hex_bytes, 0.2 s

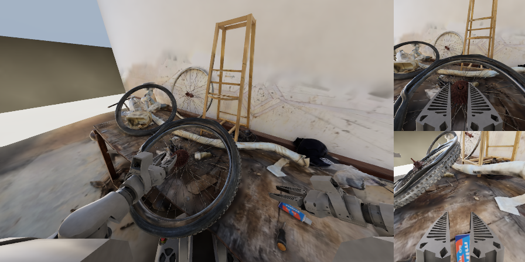R 377 515 308, -48 62 63, 84 10 53, 65. L -133 377 404, 28 26 93, 96 0 -28, 50. Base. Camera 578, 0 50 86, 100 0 0

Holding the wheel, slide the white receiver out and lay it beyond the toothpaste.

89D7BF90786B88D7E373C7E08028617F8800810942800800800
